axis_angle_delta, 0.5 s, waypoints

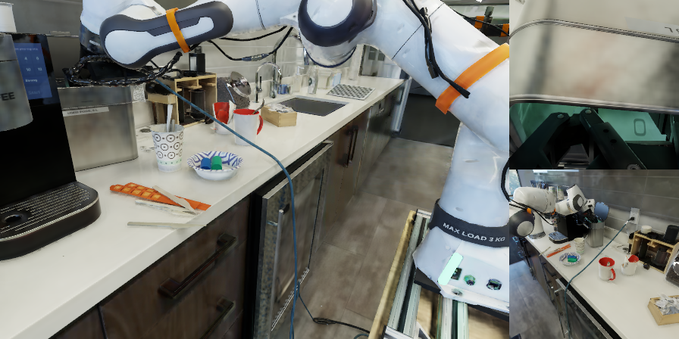R 898 194 173, 57 -6 -82, 9 100 -1, 52. Camera 87 641 336, 48 -78 -40, -84 -54 5

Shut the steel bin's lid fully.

position: -1.0 0.0 8.6; rotation: -0.70 -0.18 0.69 8.0; gripper: 5.2
